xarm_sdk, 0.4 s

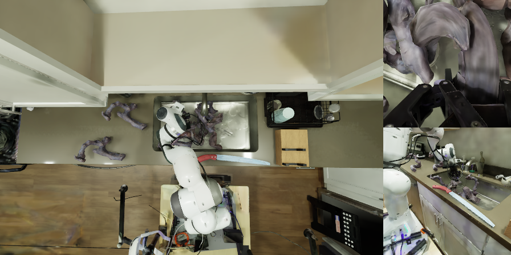R 592 180 -38, 7 -26 -96, -31 91 -27, 46. Camera 420 54 1150, 9 6 -99, 5 -100 -6
arm.set_servo_cartesian([592.2, 179.6, -37.9, -164.2, -0.9, -161.5])
arm.set_gripper_position(443)

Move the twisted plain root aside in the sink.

arm.set_servo_cartesian([614.3, 178.0, -102.6, -161.3, -1.7, -167.8])
arm.set_gripper_position(51)
